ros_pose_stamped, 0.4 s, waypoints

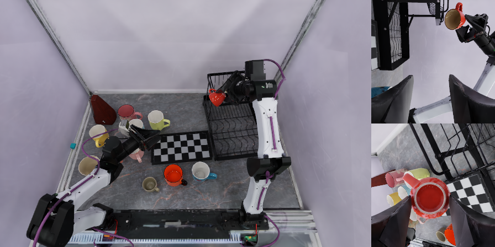R 463 -203 328, 64 31 -70, -34 -70 -63, 52. L 314 82 240, 70 -71 -5, 3 -5 100, 48. Camera -94 -40 981, 53 0 -85, 0 -100 0
right_pose: {position: {x: 0.4634, y: -0.2029, z: 0.3285}, orientation: {x: -0.879, y: 0.280, z: -0.279, w: 0.267}}
right_gripper: {position: 0.0520}
left_pose: {position: {x: 0.3140, y: 0.0819, z: 0.2397}, orientation: {x: 0.673, y: 0.272, z: 0.265, w: 0.635}}
left_gripper: {position: 0.0477}

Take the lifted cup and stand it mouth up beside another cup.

right_pose: {position: {x: 0.4218, y: -0.1471, z: 0.3463}, orientation: {x: -0.845, y: 0.327, z: -0.216, w: 0.364}}
right_gripper: {position: 0.0280}
left_pose: {position: {x: 0.3235, y: 0.0750, z: 0.2527}, orientation: {x: 0.629, y: 0.283, z: 0.266, w: 0.673}}
left_gripper: {position: 0.0478}
